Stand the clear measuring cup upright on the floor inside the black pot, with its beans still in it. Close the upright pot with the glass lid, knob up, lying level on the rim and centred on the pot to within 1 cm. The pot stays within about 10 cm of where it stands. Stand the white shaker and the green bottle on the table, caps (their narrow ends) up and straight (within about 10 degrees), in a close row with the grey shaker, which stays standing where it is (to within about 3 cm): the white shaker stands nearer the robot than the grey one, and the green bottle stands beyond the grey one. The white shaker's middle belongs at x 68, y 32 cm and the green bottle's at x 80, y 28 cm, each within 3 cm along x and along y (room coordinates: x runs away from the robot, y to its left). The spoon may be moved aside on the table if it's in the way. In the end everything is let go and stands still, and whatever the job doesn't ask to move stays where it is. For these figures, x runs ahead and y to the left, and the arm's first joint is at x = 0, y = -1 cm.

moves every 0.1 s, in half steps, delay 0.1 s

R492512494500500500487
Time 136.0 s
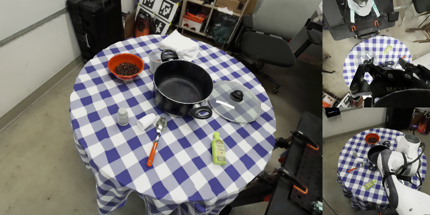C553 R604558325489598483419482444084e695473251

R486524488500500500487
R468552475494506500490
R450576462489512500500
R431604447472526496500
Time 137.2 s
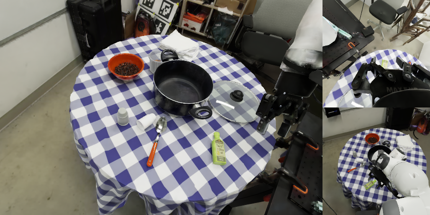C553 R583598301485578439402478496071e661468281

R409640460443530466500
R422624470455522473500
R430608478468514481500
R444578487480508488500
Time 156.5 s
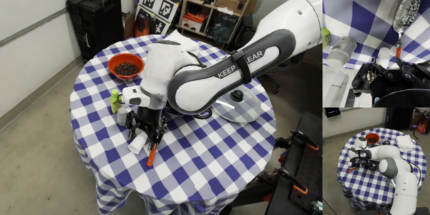C553 R496639310485590460587492450069e612526327

R483510500
R489504503
R496498504
R498494504
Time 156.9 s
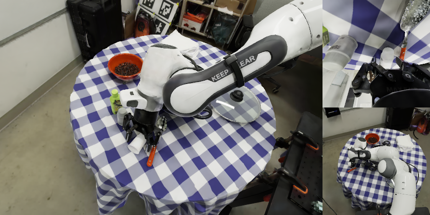C553 R494641310484590459587493451069e611530326

R501494501
R504494499
R506496497
R506498497
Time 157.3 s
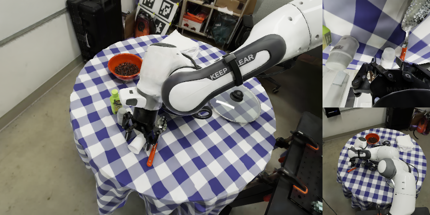C553 R493641310484590458587493451069e610530326

R506498500
R506498500
R506498500
R506498500
R506498500501500499460
R506498500501500499460
R506498500501500499460
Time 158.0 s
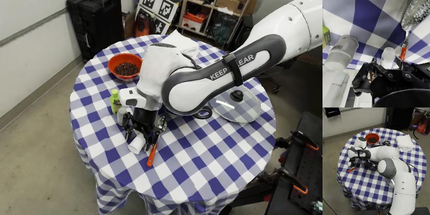C553 R493641310484589458587493451061e610530326

R504498502501500499460
R504498502501500499460
R504500502501500499460
R501500501500500500460
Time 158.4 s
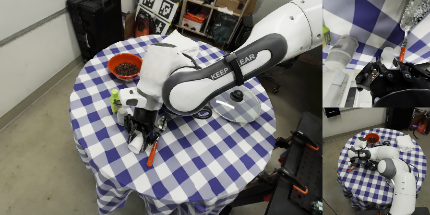C553 R494640310484590459587492451043e611529326

R500500500500500500460
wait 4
R499488501506498500490
R499476501511498503490
R498464504531492504490
R498456507549490505490
